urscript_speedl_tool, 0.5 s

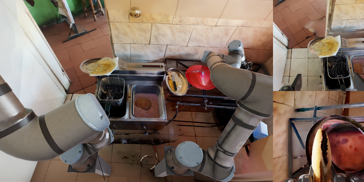R 793 790 706, 63 78 0, -78 63 1, 28. L -337 264 565, 2 88 48, 100 1 -5, 87. Camera 1835, 1 83 56, 100 -1 0

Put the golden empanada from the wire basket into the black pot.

speedl(in_tool([-0.003, 0.019, 0.025, 0.08, -0.01, 0.01]), a=5) # right
rq_move(174) # right
speedl(in_tool([0.000, 0.000, 0.000, 0.00, 0.00, 0.00]), a=5) # left
rq_move(1) # left
